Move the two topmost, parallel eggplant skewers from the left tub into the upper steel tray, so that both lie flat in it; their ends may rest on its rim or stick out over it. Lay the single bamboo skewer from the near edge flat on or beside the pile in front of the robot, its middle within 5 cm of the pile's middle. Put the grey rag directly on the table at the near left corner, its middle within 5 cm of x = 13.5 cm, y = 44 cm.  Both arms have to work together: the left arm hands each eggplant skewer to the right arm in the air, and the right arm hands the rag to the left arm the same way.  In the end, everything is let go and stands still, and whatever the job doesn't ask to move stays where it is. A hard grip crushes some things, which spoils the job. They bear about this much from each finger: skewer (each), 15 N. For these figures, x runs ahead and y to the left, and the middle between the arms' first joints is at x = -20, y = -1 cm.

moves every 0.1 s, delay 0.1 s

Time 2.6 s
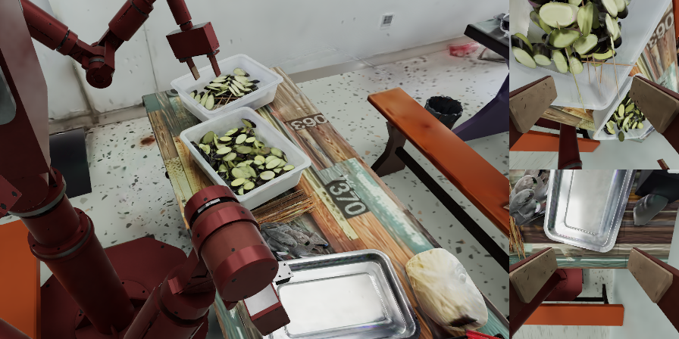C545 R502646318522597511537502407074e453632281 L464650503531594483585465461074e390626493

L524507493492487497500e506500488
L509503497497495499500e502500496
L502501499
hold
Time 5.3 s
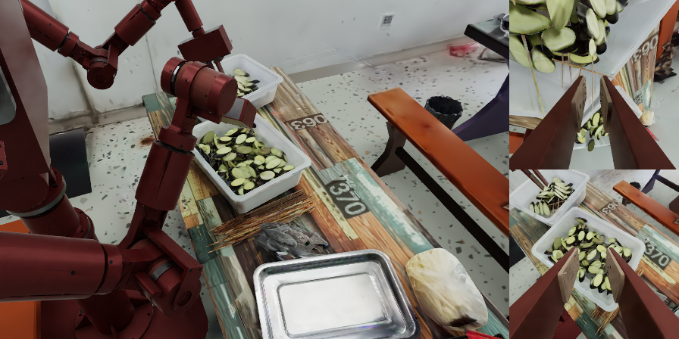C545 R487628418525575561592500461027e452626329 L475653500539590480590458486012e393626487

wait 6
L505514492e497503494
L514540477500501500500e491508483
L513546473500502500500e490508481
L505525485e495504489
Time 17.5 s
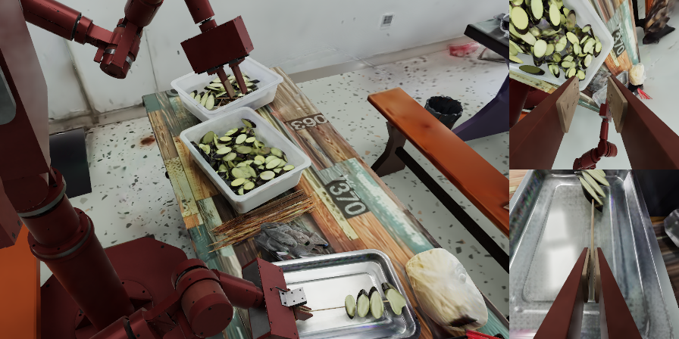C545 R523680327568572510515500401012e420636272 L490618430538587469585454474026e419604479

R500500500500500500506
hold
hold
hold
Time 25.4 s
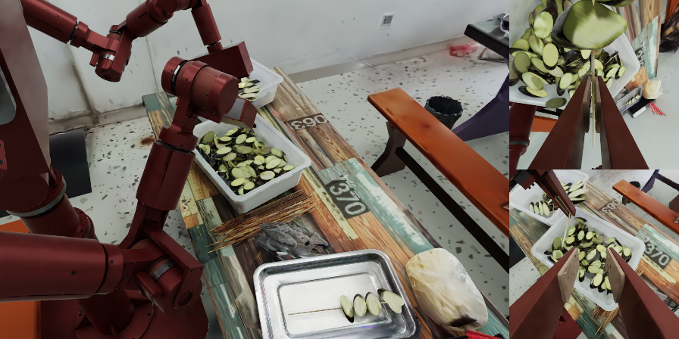C545 R487628418525575561592501461027e453626329 L490641442532589467588459475002e408613489

L508496468499502496500e505498484
L501500494
L500500500
hold
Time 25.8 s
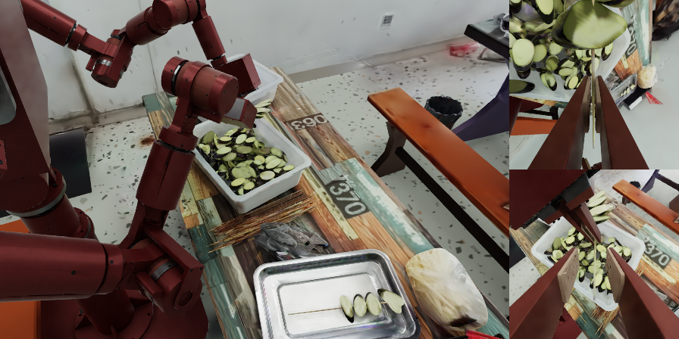C545 R487628418525575561592501461027e453626329 L494639428536586465585454474002e412612480

hold
L495478492502499500500
L489456484504498499500
L494468488503499498500
L499491497e506493507
Le502496509
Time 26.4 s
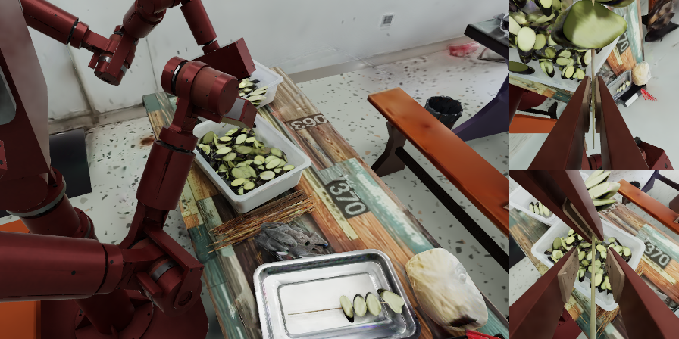C545 R487628418525575561592501461027e453626329 L491628424538587469585454474002e416608477

hold
hold
hold
R500500500500500500478
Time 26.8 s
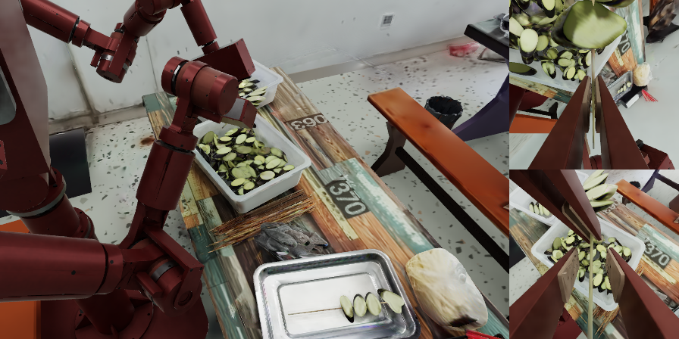C545 R487628418525575561592501461027e453626329 L491628424538587469585454474002e416607479

R501500500500500500478
hold
hold
hold
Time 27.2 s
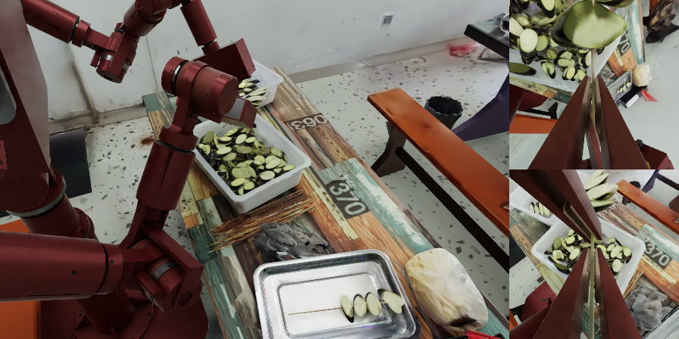C545 R487628418525575561592501461003e453626329 L491628424538587469585454474002e416607479

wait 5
L500500500500500500524
L500500500500500500524
L500500500500500500507
hold
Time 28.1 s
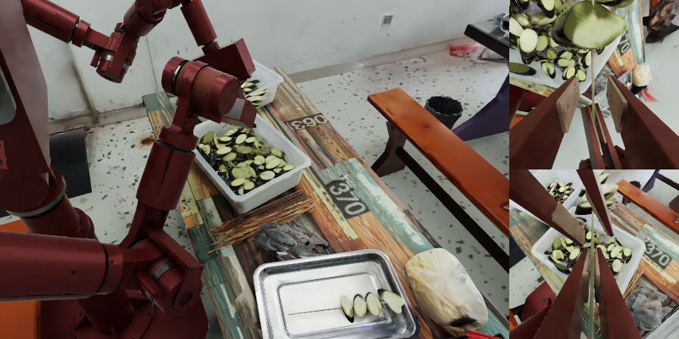C545 R487628418525576561592501461003e453626329 L491628424538587469585454474026e416607479

hold
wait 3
L498485506500500500540
L497470512500500500540
L497465514500500500523e514477520
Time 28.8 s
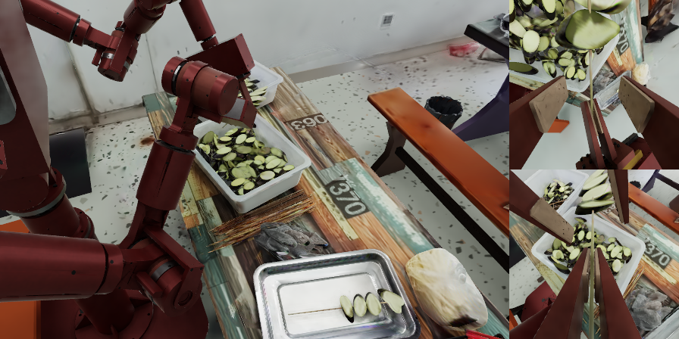C545 R487628418525576561592501461003e453626329 L490624426538587469585454474058e417605481

L497464513500500500507e515474524
L499479509
L500494503
hold
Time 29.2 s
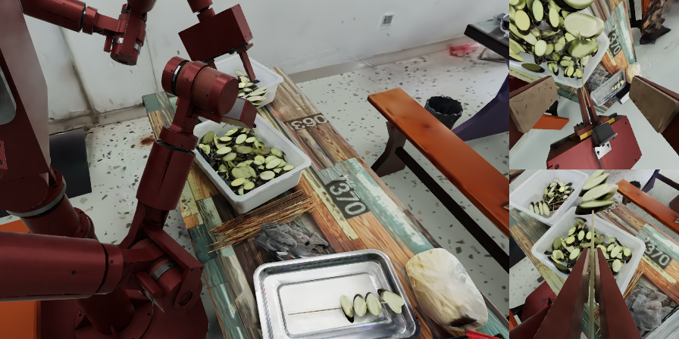C545 R487628418525576561592501461003e453626329 L490613430539587469584453474073e422598487

hold
R506504494500503500500e499503495
R522517476500514502500e495509482
R540531452500526504500e491516467
R551542428500535504500e486520454
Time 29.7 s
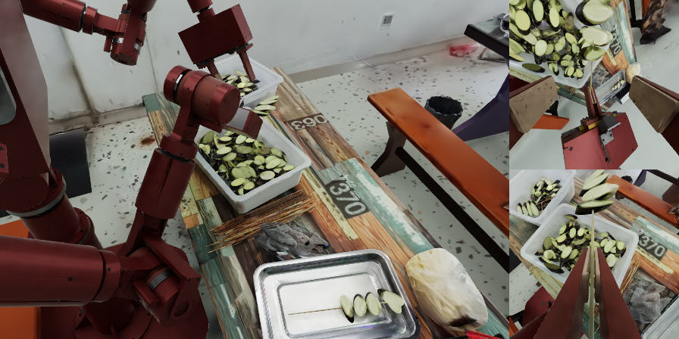C545 R494633411532576556585503448003e451629324 L490613430539587469584453474073e422598487

R554546408499540502500e481520444
R550543396498541499500e478517440
R541534393498538496500e476512440
R530523401499532494500e477507445
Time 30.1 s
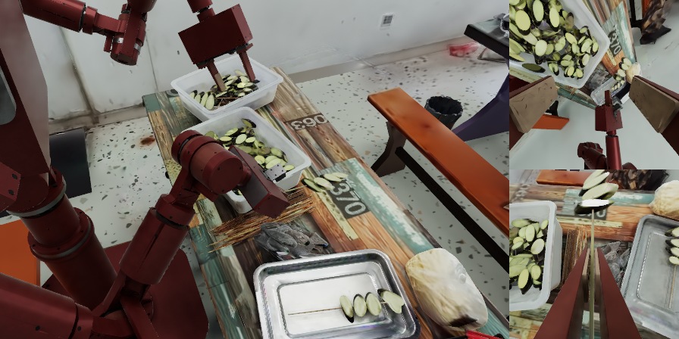C545 R515651373557577529542504409003e444636302 L490613430539587469584453474073e422598487

R519513421499523493500e481503456
R510506451498513495500e488501473
R503502481499505498500e496500490
R501500497
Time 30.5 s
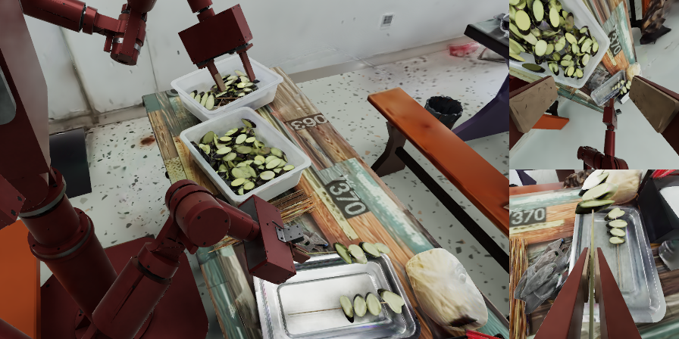C545 R522656345568573510514500401003e437638286 L490613430539587469584453474073e422598487

hold
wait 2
R501512501e499500496
R503539502e496499486
R503559500e495499479
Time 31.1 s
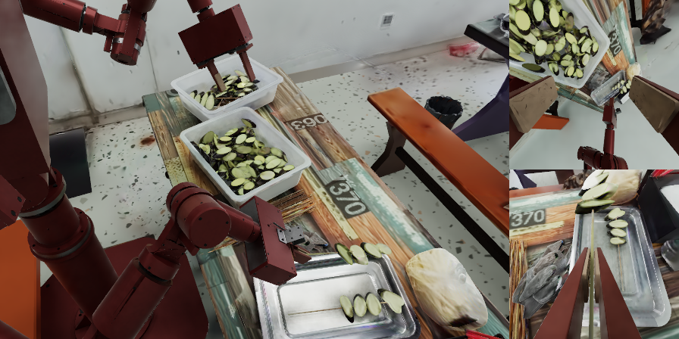C545 R522657345569572510513501401003e437638286 L490613430539587469584453474073e422598487

R500551497e496498482
R499523498e498499492
R499504500
hold
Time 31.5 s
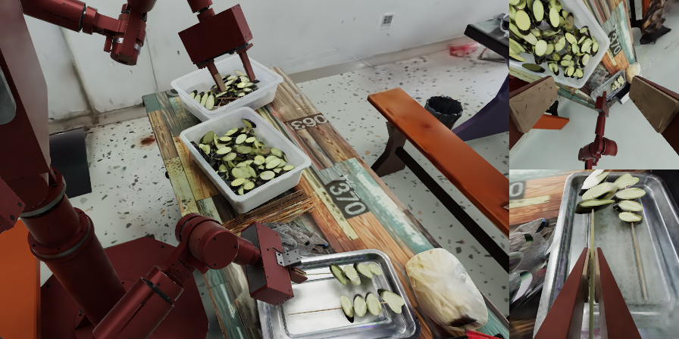C545 R522676345568573509513500401003e434637279 L490613430539587469584453474073e422598487

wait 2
R500506499
R499512499
R498514499
R498508499
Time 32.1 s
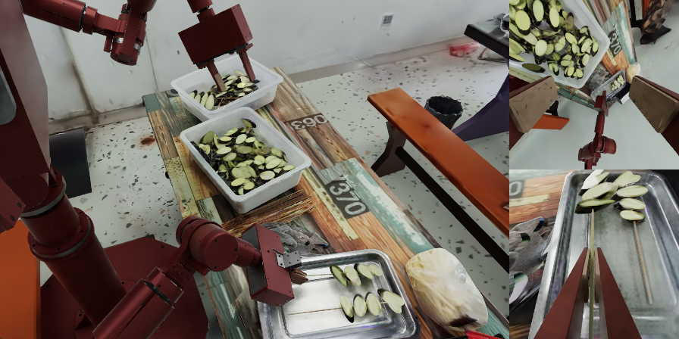C545 R523678345569572510513501401003e434637279 L490613430539587469584453474073e422598487

R499503499499500500524
R500501500499500500524
R500500500500500500506
hold
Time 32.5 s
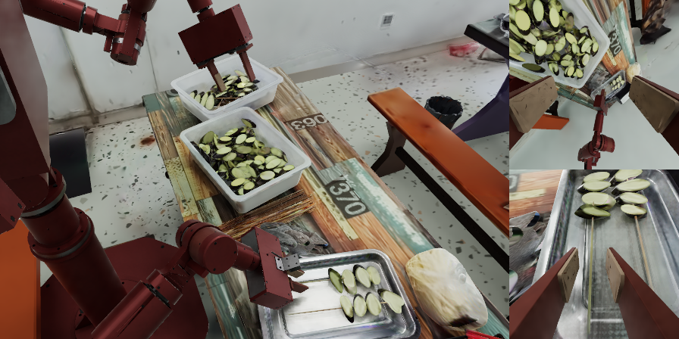C545 R522680344569572509513500401027e433637278 L490613430539587469584453474073e422598487

hold
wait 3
R498481500500500500514
R497462500500500500514
R497454500
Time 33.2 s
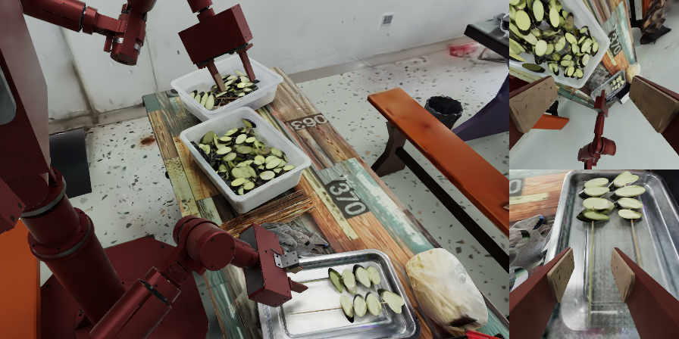C545 R521677344568572509513499401037e433637278 L490613430539587469584453474073e422598487

R496454500
R498474500
R500493500
hold
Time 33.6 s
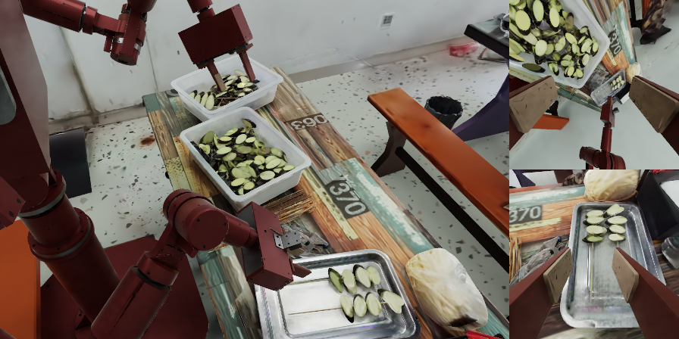C545 R521660344569572509513500401041e438637281 L490613430539587469584453474073e422598487

hold
L500501500e499501500
L500502499500502499500e498502501
L501503499500505498500e497503503
L501504499500507497500e496505505
L501505498500508495500e494507506
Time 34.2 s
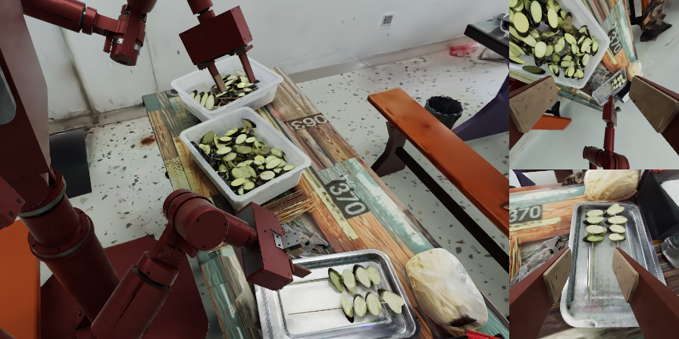C545 R521660344569572509513500401041e438637281 L490614430538586467582452470073e421599488

L502506498500510494500e492509507
L502508498500512493500e491510507
L502509498500513492500e490511509
L501509498500513491500e489511510
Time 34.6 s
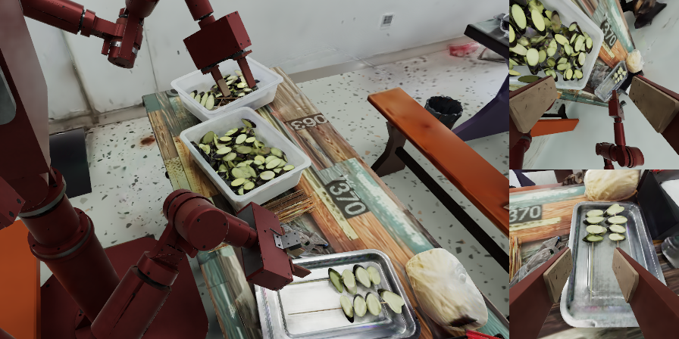C545 R521660344569572509513500401041e438637281 L491616429541583461571444457073e418602490

L501509498501514490500e487511510
L501510498501515489500e486512510
L500510498501516488500e484513511
L499510499502516487500e483513511
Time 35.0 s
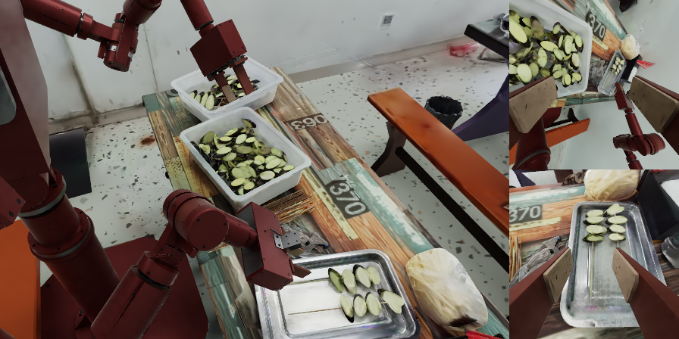C545 R521660344569572509513500401041e438637281 L491620428544576453549435442073e412607495

L498509499502515486500e482513512
L498509500502515485500e480513512
L497509500503515484500e480513512
L496509500503514483500e479512512
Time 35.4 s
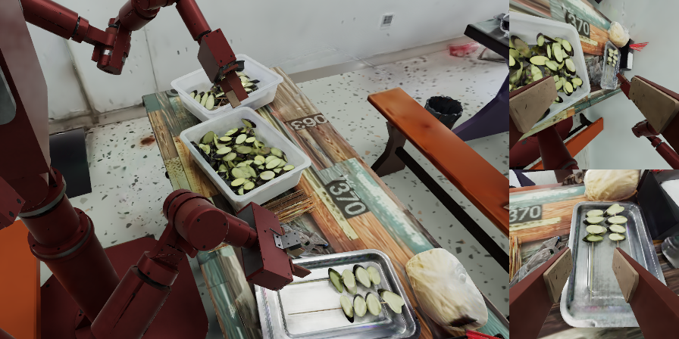C545 R521660344569572509513500401041e438637281 L491623427548568444518430431073e405613500

L495508501503514483500e478511512
L495507502504513483500e479510511
L495506503504512482500e478510510
L494506503505511482500e478509510
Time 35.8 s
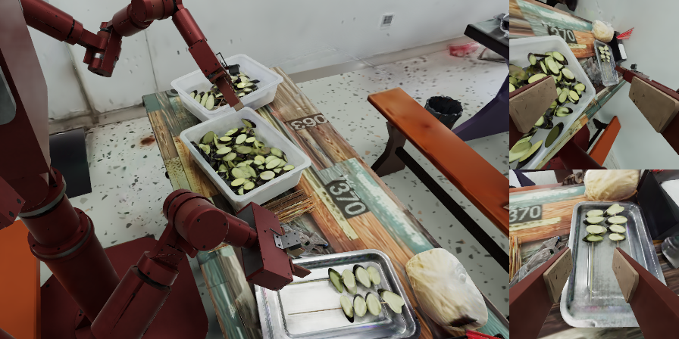C545 R521660344569572509513500401041e438637281 L489626428552558437485434426073e396617505

L493506503505510483500e478508510
L493505504505509483500e479507509
L493504504505508484500e479506509
L493503504505507484500e480505508
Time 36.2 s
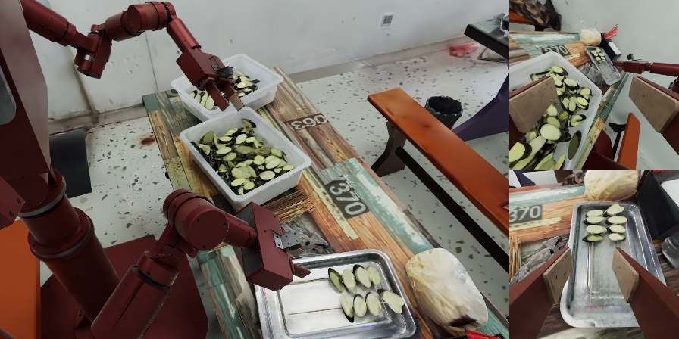C545 R521660344569572509513500401041e438637281 L486628429556548433457448426073e387620509

L493503505505506485500e480505508
L492503505505505486500e482504507
L493502504504505487500e483503506
L494502504504504489500e486502505
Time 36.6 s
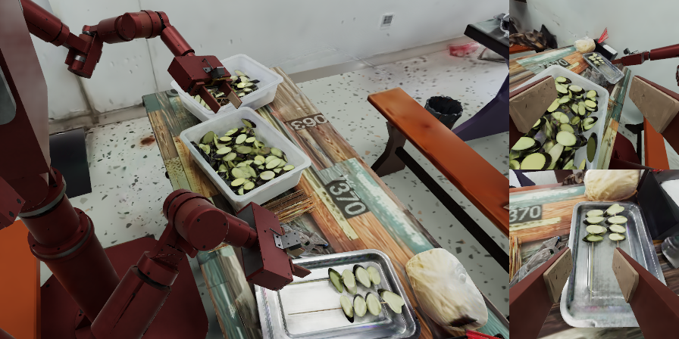C545 R521660344569572509513500401041e438637281 L483629431560540431440465428073e379622512

L495501504504503490500e488501505
L495501503503502492500e489501504
L496501502502501494500e491501503
L497501502502501495500e494501502
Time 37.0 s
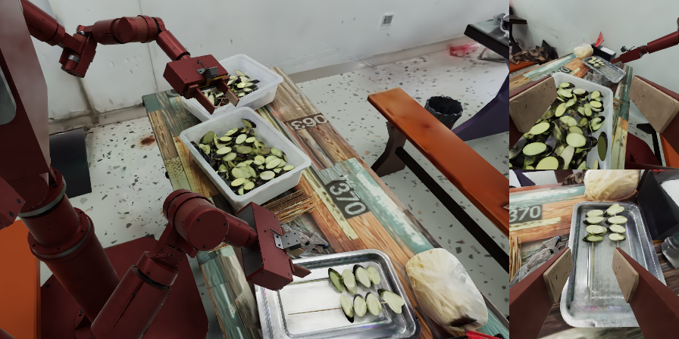C545 R521660344569572509513500401041e438637281 L481629432562535430433477429073e374623514

L498500502501501497500e497500501
L500500501e499500500
hold
hold
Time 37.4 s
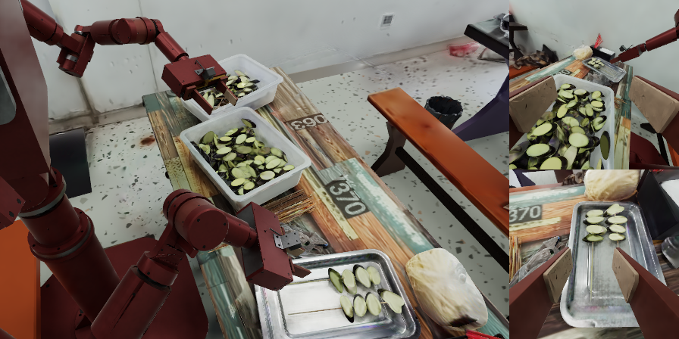C545 R521660344569572509513500401041e438637281 L481629432563534430431481430073e373623515

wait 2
R502502500500501501500e503500503
R508506500500503504500e508500510
R516510501501507507500e516499519
R521513503501510510500e523497528
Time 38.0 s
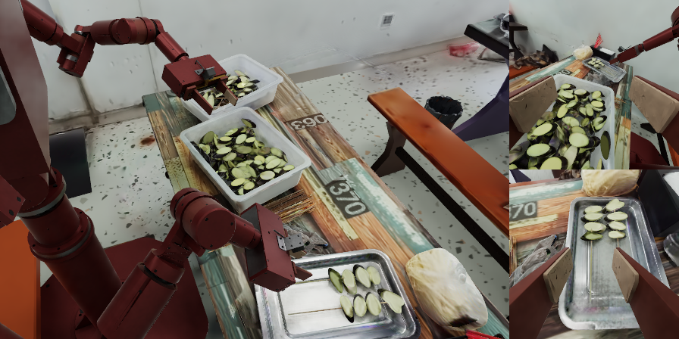C545 R523663344566575506510500400041e440637284 L481629433563534430431481430073e373623515

R521514507501511513500e528494535
R519513513502512516500e532490540
R514511519503512518500e534486544
R508506526504510520500e534481545
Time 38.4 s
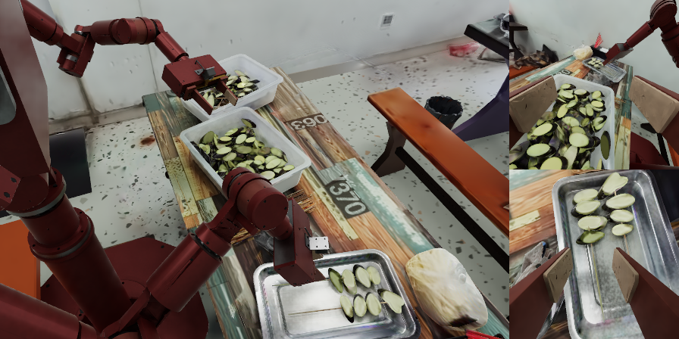C545 R530668346552585499495502400041e451635296 L481629433563534430431481430073e373623515

R501501531504508521500e533477545
R495496534503506520500e530474542
R489491535502505519500e526473539
R485488533502503517500e521474534
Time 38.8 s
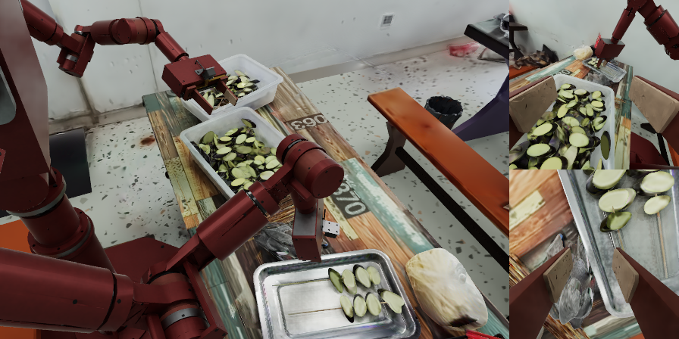C545 R530670359520598498480502402041e465625316 L481629433563534430431481430073e373623515

R485487529502501515500e516477528
R487488522501500511500e512481521
R492492513500500506500e507489512
R497497505e502496504
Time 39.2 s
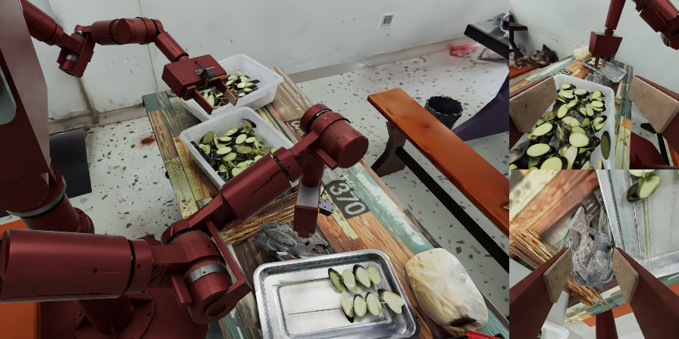C545 R525665370501600500478500402041e472616326 L481629433563534430431481430073e373623515

hold
hold
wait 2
R502509501e499501499
R505530503e497503499
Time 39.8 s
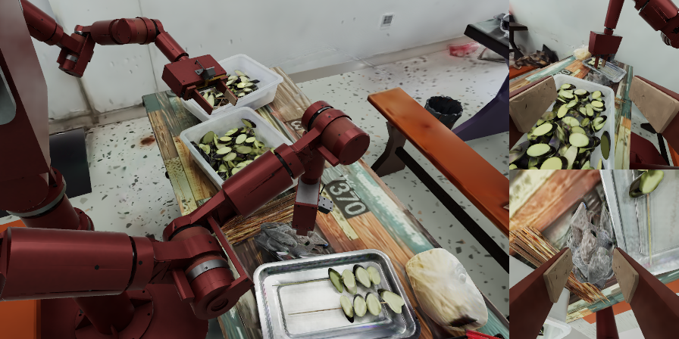C545 R524665370500600500478500402041e472615327 L481629433563534430431481430073e373623515

R505546504e495504499
R502539502e496504499
R501517501e498502500
R501503501
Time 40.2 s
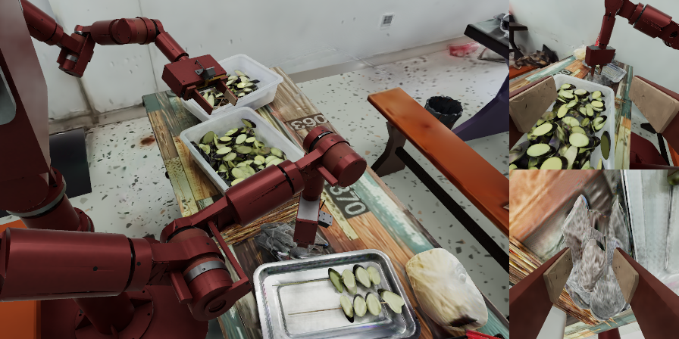C545 R526679372500600500478500403041e471616327 L481629433563534430431481430073e373623515

hold
hold
hold
hold
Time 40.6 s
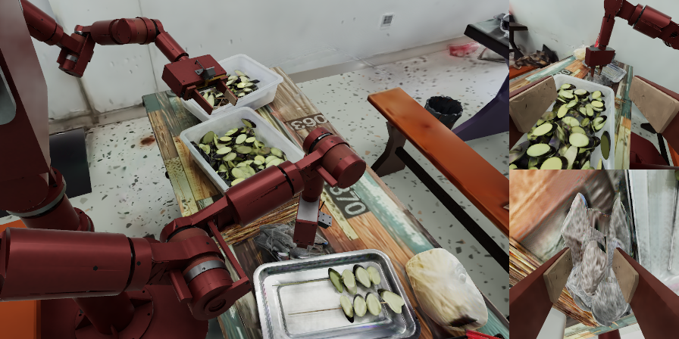C545 R526680372499600500478500402041e471616327 L481629433563534430431481430073e373623515

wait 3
R500501500
R500503499
R500503500
R500503500
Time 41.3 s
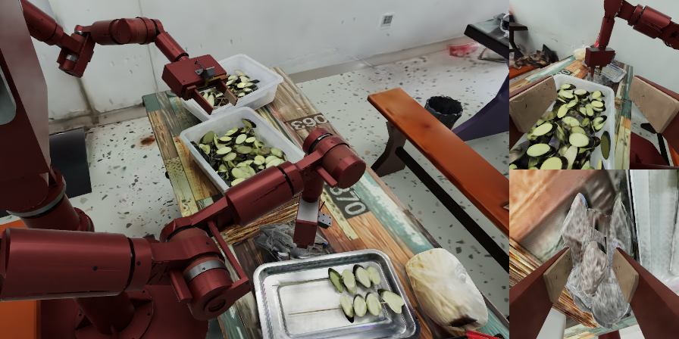C545 R526680372500600500478500402041e471616327 L481629433563534430431481430073e373623515

R500503500
R500503500
R500502499
R500502499
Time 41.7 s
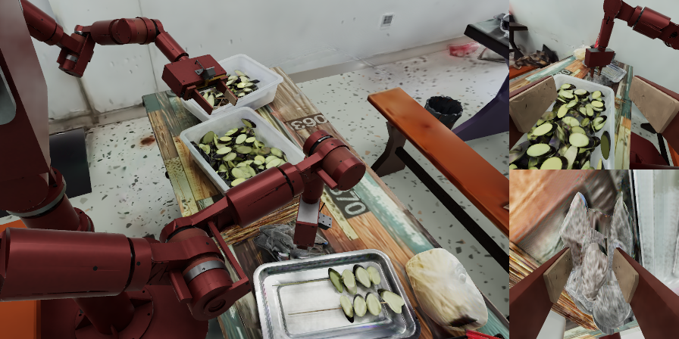C545 R526681372500600500478500402041e471616327 L481629433563534430431481430073e373623515

R500503500
R500503500
R500503500
R500503500
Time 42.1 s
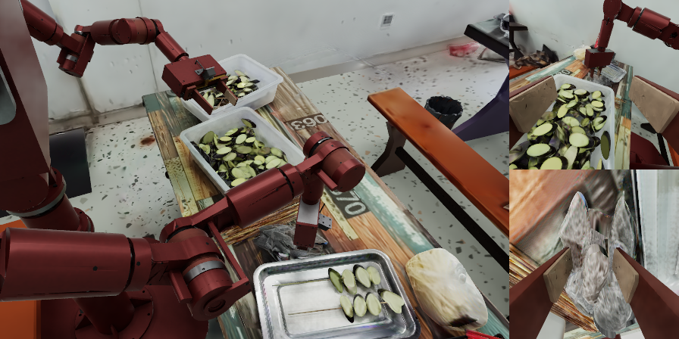C545 R526682372500600500478500402041e471616327 L481629433563534430431481430073e373623515

R500502499
hold
hold
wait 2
R500501500501500500460
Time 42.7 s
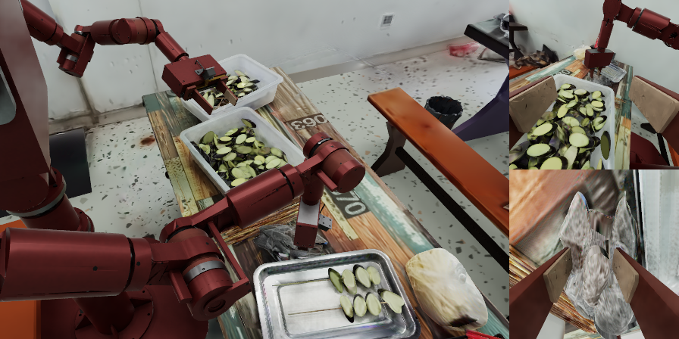C545 R527682372500600501478500402041e471616327 L481629433563534430431481430073e373623515

R500501500501500500460
R500501499500500500468
R499501500500500501472
R499501500500500501472
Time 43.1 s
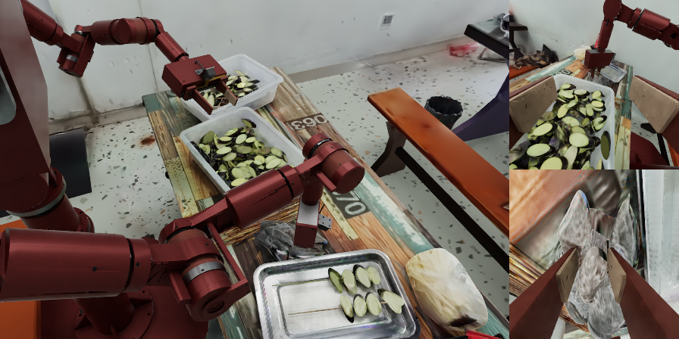C545 R526682372500600501479501402028e471616327 L481629433563534430431481430073e373623515

R500500499500500500472
hold
hold
hold
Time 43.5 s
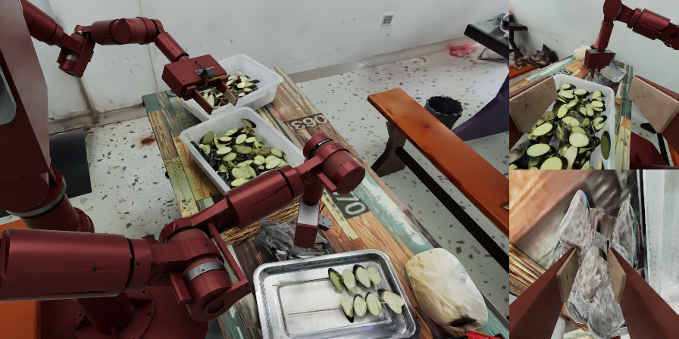C545 R526682373500600501479501402028e471616327 L481629433563534430431481430073e373623515

hold
R496482501
R492463502
R487457504
R484458505
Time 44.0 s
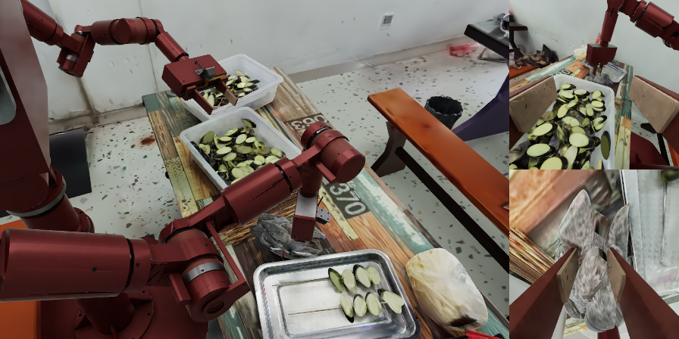C545 R524673372499600501478501402028e471616327 L481629433563534430431481430073e373623515

R485457505
R488456504
R493455503
R496454502
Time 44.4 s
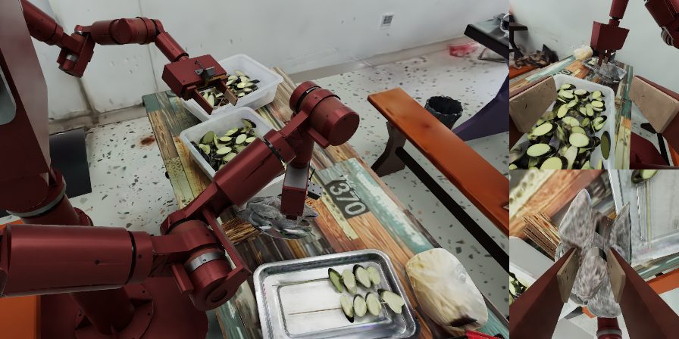C545 R518655374499600501479501402028e472614330 L481629433563534430431481430073e373623515

R497454502
R497454502
R499473501e504488511
R500492500e498496506
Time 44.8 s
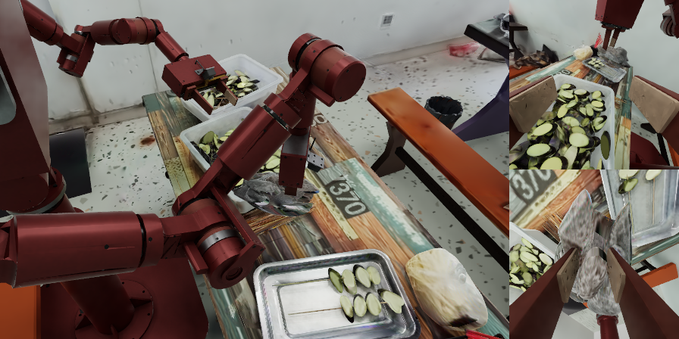C545 R517637375499600501479501402028e476607334 L481629433563534430431481430073e373623515

hold
hold
hold
R504501503500499496490e499502499
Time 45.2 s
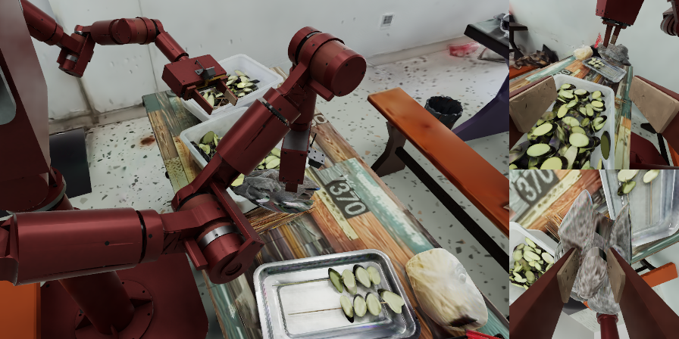C545 R517636375499600501479501402028e476607335 L481629433563534430431481430073e373623515

R513502510501493486490e495509496
R520500520502485475490e489518491
R517495534503478466490e485524487
R503487550505471462490e481527483
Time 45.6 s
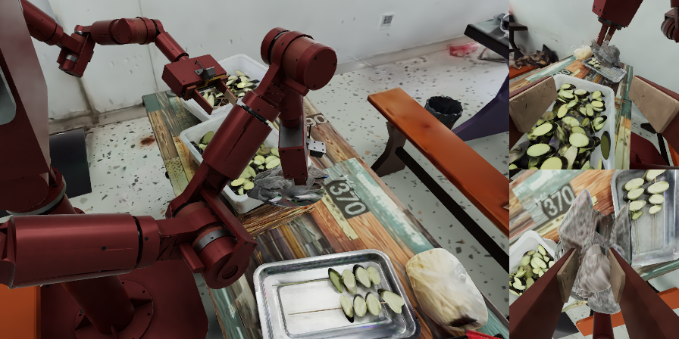C545 R523635382526596505495506400028e473611333 L481629433563534430431481430073e373623515

R479480562506465462490e480528481
R454477567507462465490e479526481
R437478560507464472490e481522482
R435483546507471480490e485516485
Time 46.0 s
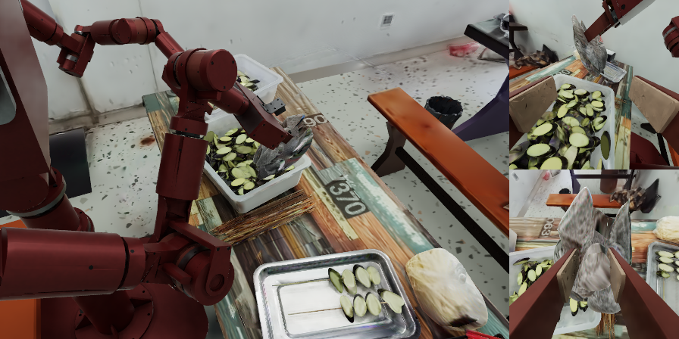C545 R511626407562569537548504413028e465622326 L481629433563534430431481430073e373623515

R455490527505482489490e491510490
R482497509502493496490e496504496
R497500501
hold
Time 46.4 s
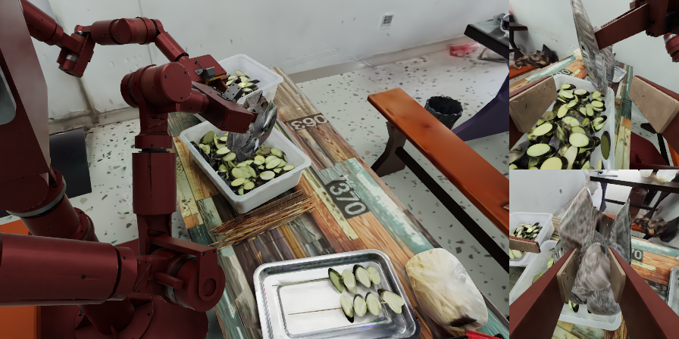C545 R496623417560558555567501426028e461626323 L481629433563534430431481430073e373623514

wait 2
L508505492e508502492
L526515474e525505476
L538520458e537505463
L530514462e531503468
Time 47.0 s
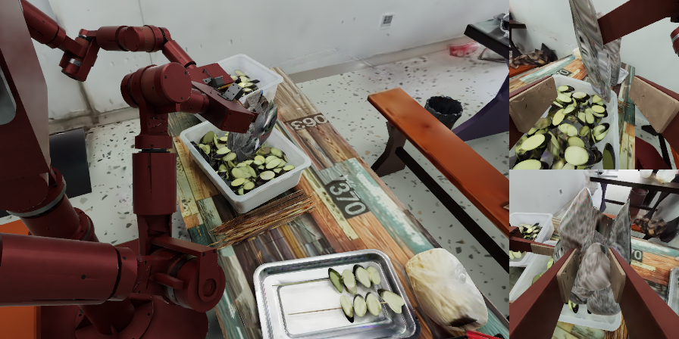C545 R496623417560558555567501426028e461626322 L487634426563534430432480429073e378624509

L513504481e514501485
L503500496
hold
hold
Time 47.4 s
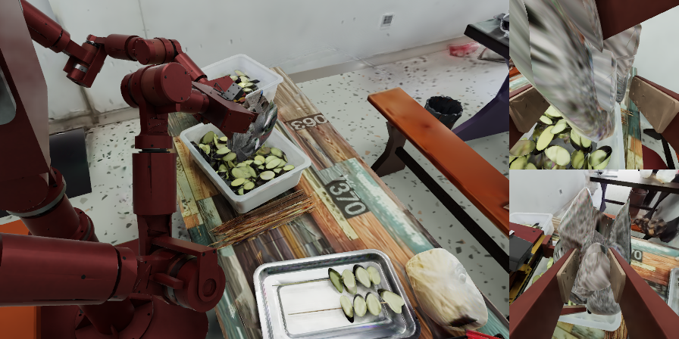C545 R496623417560558555567501426028e461626322 L493636418562534429431481430073e385625502

hold
L500500500500500500460
L500500500500500500460
L500500500500500500460
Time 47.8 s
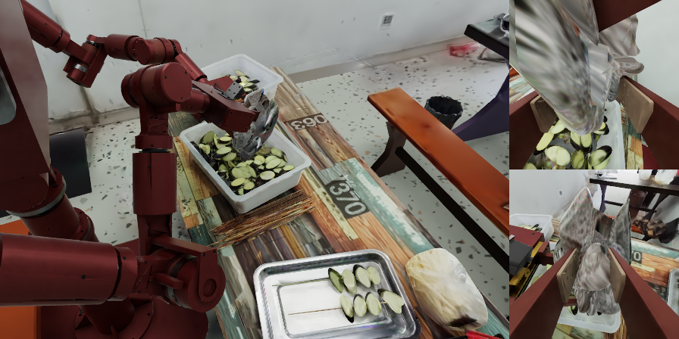C545 R497622417561557555567500426028e461626322 L492636418562534429431481430044e385625502

L500499500500500500462
L500500500500500500478
L500500500500500500483
L500500500500500500484
